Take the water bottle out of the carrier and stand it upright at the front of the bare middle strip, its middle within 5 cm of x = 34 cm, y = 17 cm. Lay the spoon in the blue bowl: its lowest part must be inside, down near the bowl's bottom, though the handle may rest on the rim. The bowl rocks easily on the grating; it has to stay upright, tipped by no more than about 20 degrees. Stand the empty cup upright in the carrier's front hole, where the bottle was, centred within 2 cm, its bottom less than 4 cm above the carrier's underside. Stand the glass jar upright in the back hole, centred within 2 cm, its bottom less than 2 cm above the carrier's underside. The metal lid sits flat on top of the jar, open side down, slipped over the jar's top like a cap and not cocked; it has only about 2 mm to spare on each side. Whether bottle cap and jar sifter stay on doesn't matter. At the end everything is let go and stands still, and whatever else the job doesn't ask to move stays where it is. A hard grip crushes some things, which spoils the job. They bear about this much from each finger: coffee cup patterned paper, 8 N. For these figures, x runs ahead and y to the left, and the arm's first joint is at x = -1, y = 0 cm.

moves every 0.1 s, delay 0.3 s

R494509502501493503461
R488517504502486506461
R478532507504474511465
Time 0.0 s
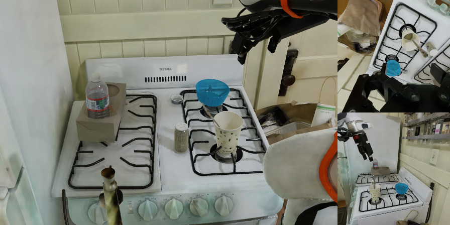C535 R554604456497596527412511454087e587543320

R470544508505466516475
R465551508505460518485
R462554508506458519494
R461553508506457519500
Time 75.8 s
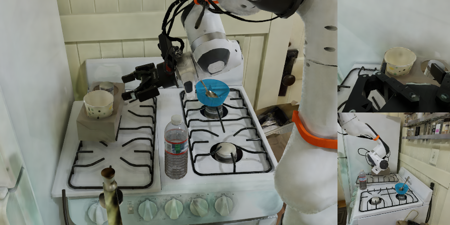C535 R463636472404527491489497599087e554534397

R505498493498499498500
R504497495
R502497497
hold
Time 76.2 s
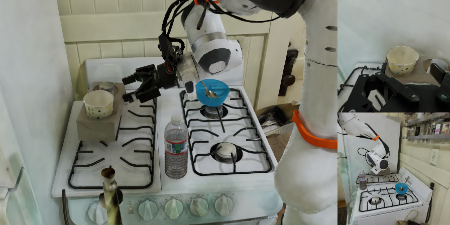C535 R464636470405529489488499599087e555534396

hold
R499503500
R499503501
R499503502
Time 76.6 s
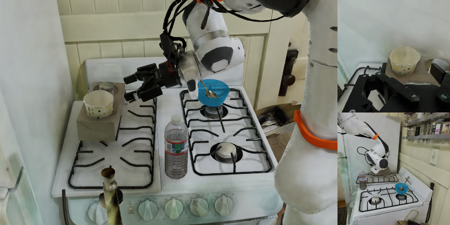C535 R465635469405529488488500599087e556533395

R499502502
R499502502
R499502503
R499502502
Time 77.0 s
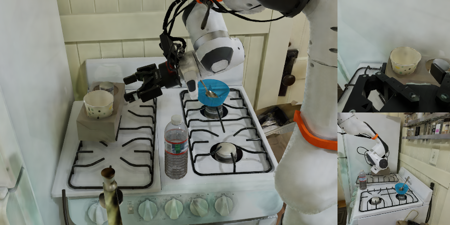C535 R465635469405529488488500599087e556533395

R499502502
R499501502
R499501502
R499501502
R499501502
R499501502
R499501502
R499501502
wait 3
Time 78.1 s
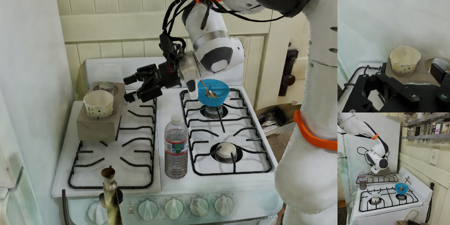C535 R465636469405530488488500599087e556533395

hold
hold
hold
hold
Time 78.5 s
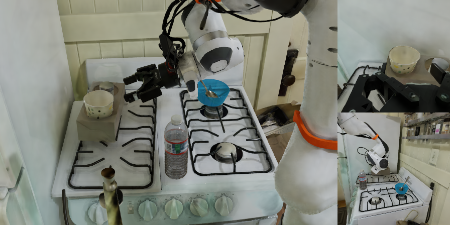C535 R465636470405530488488500599087e555533395

done
